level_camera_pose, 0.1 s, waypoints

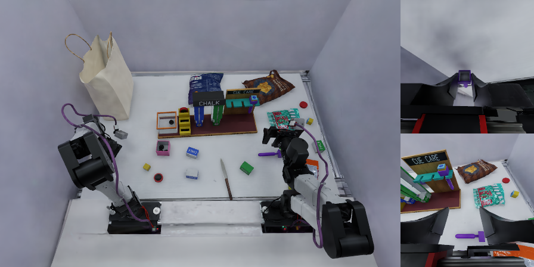R 317 819 482, -4 16 99, 99 12 2, 80. L -420 918 368, -5 100 -1, 91 4 -42, 30. Camera 954, 0 87 49, 100 0 0
R579705370496516599599512502080 L395730342495600499591504458030

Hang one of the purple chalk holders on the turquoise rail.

L407719352485598511588518456017
